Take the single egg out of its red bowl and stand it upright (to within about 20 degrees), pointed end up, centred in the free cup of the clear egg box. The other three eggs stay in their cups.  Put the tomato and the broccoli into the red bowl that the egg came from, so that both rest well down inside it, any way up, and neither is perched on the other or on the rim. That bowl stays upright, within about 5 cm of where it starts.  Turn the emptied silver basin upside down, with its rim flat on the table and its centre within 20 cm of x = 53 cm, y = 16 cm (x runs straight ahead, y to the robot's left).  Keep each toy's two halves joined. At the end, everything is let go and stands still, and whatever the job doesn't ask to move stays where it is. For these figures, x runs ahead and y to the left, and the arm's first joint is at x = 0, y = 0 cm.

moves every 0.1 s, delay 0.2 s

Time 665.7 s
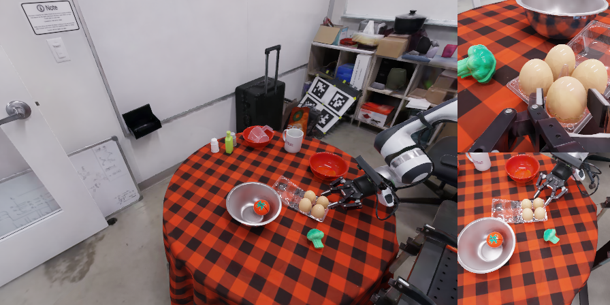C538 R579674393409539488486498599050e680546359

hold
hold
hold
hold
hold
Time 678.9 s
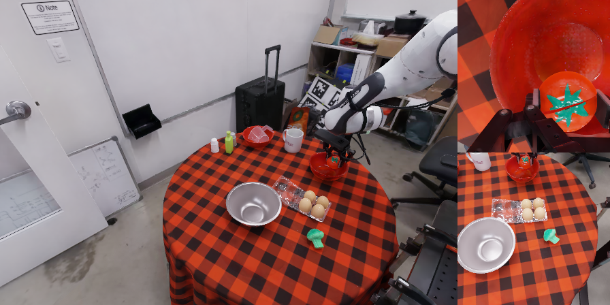C538 R607677447501600498445503583057e619532362

R497510506
R497506506
R497504505
R497503505
R497502505
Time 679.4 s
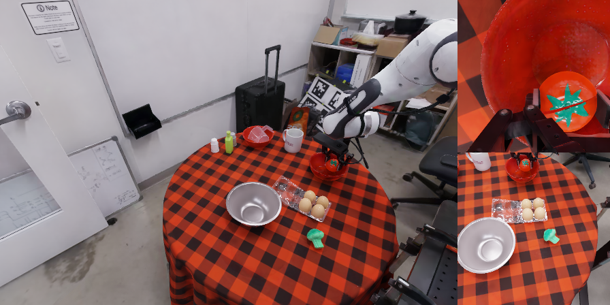C538 R607681447501600498445502583057e619536363

R497502504502500501514
R498503504502500501514
R498503503501500501514
R498502502501500501508
R498501501
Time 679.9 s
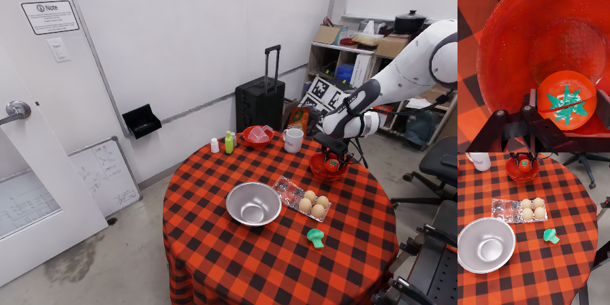C538 R607681448501600499445501583066e619536363

hold
hold
hold
hold
hold
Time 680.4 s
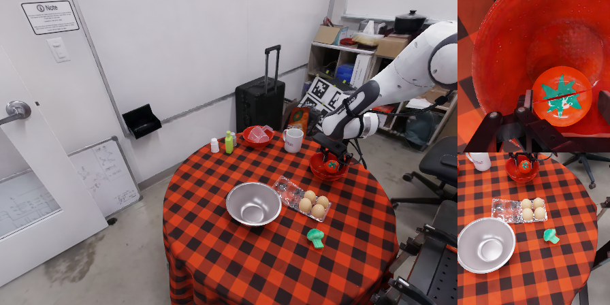C538 R606681449501600500444501583070e619537363

hold
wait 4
R500496499
R500492500
R499481498
R499471497500499500500
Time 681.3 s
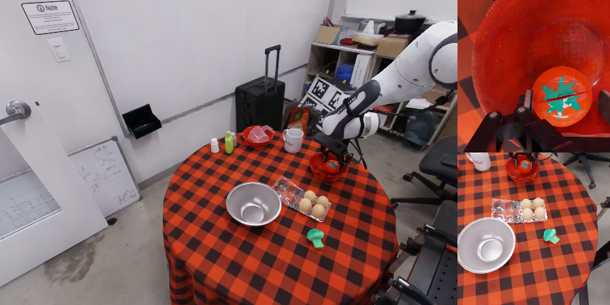C538 R606681449500600500445500583070e619536363

R495458486499494500500
R491450472498490500500
R484449449497483499500
R478452430497478498500
R471461412497472497508
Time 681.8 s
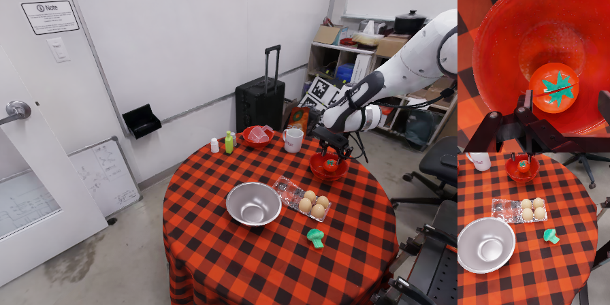C538 R603672450498600502440497580070e619530361

R468469401499468497508
R467477395500467498507
R468482392500466498500
R470486393500467498500
R471488396500467498500
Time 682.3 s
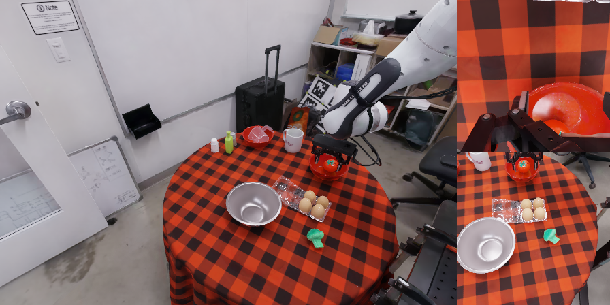C538 R588663423498600500415499553079e616513350

R471490399501468498500
R471492402501468498500
R473496409501470499500
R474499415501471499500
R481502430501475499500
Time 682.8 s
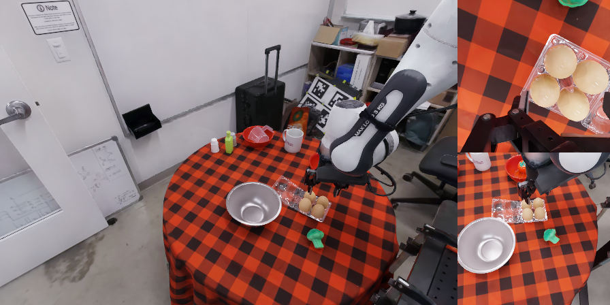C538 R572663387499600499401499514079e610503338

R486504443501479499500
R493503462501485499500
R499502476502490499500
R504501488502494499500
R507500495502496499500
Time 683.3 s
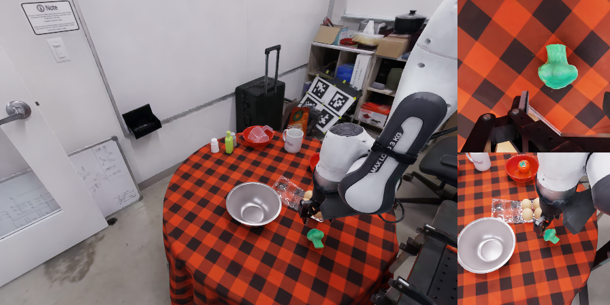C538 R563666363499600498401499486079e603502331

R508499498
R508499499
R508499499
R507499499
R506499498
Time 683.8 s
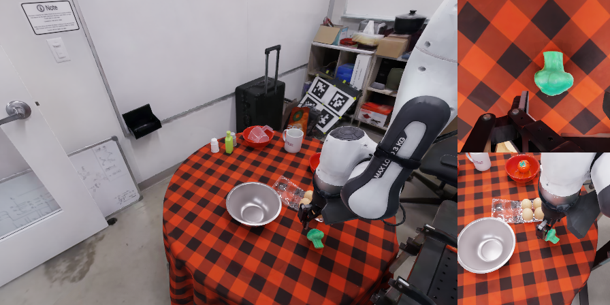C538 R562666361499600499402499482079e602502330

R504498498
R502498499
R500497499
R500497500
R499497500
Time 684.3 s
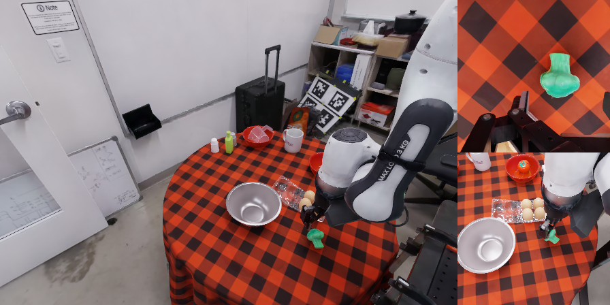C538 R564666361500600500402500480079e602502329

R500498500
hold
hold
hold
hold
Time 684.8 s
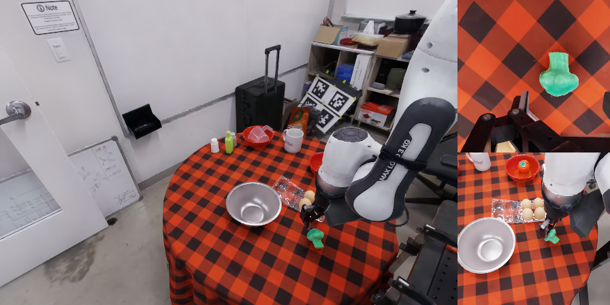C538 R564666361500600500402500481079e602501329

hold
R500503500
R500505500
R500512500499499500500
R500519500499498500500
R500528501
R498536502499496500500
R497539504500496501500
R495541506500496501500
R494537507500497501500
R494532507
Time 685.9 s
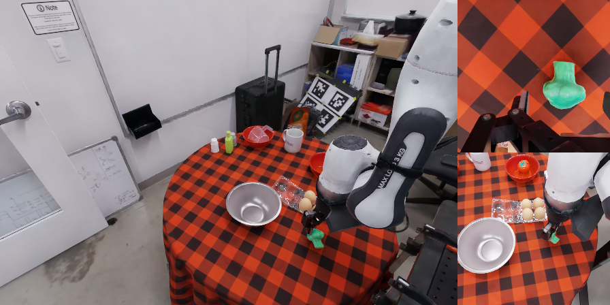C538 R565672359500600499402500480079e599505332

R494526507
R494521507501497500500
R495516507501497500500
R495513506
R495512506
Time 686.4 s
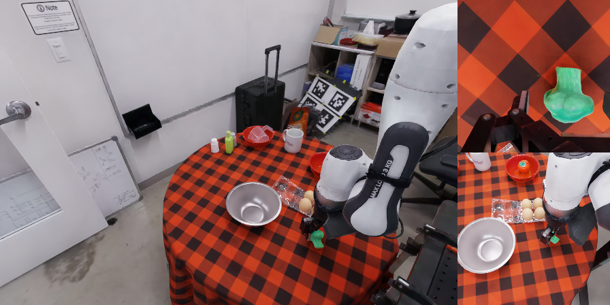C538 R565679360501600499402500480079e595511335

R496511505
R496511505
R497510504
R498508503500499501460
R499505502500499501460
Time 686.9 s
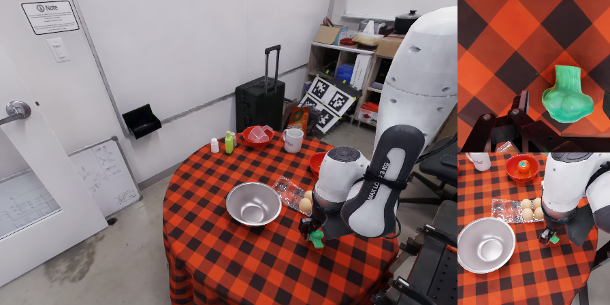C538 R564680360501600500402500478079e594513335

R499502501500500500460
R500499501500500500460
R500497500500501500460
R501497500500501500460
R501497499500501500460
